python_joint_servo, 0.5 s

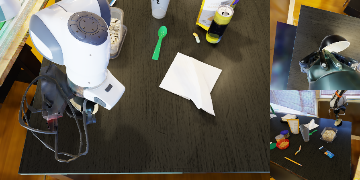R joints -17 33 -17 -111 -4 140 -55, 485 -363 66, -16 -14 -98, -46 88 -5, 7. Camera 682 -561 696, -11 44 -89, 97 23 0
arm.servo_j([-0.295, 0.574, -0.300, -1.944, -0.073, 2.435, -0.968])
arm.gripper.move(0.007)

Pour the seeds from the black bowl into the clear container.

arm.servo_j([-0.232, 0.297, -0.268, -2.068, -0.175, 2.329, -1.099])
arm.gripper.move(0.000)
